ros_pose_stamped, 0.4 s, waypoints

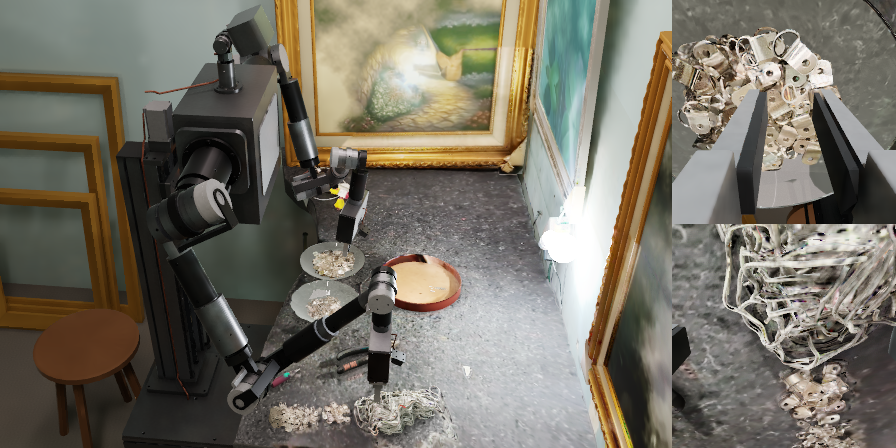R 393 -415 84, -1 0 -100, 0 -100 0, 82. L 276 77 77, -13 0 -99, -17 -99 2, 18. Camera 422 -1559 1287, -9 82 -56, 99 11 0
right_pose: {position: {x: 0.3932, y: -0.4151, z: 0.0836}, orientation: {x: 1.000, y: 0.002, z: -0.003, w: 0.002}}
right_gripper: {position: 0.0820}
left_pose: {position: {x: 0.2756, y: 0.0767, z: 0.0766}, orientation: {x: 0.994, y: -0.085, z: -0.066, w: 0.004}}
left_gripper: {position: 0.0178}

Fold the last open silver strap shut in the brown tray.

right_pose: {position: {x: 0.3929, y: -0.4151, z: 0.0836}, orientation: {x: 1.000, y: 0.002, z: -0.003, w: 0.002}}
left_pose: {position: {x: 0.4205, y: 0.0326, z: 0.0512}, orientation: {x: 0.994, y: -0.103, z: -0.032, w: -0.004}}
left_gripper: {position: 0.0173}
